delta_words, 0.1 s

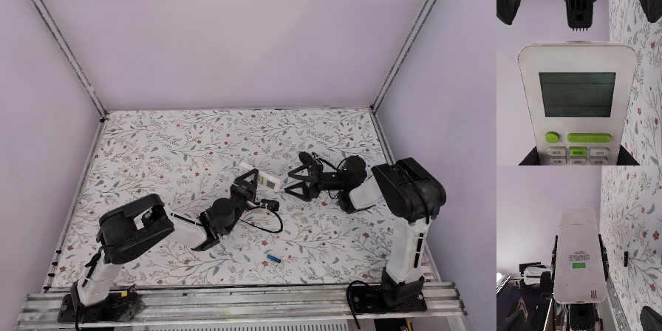R 135 755 437, -100 0 -4, 0 100 0, 91. L 24 754 453, 50 0 87, 0 100 1, 55. Camera 889, 1 83 55, 100 -1 0

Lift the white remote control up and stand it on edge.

R left 24 up 1 away 2 cw 1 L right 0 close 41
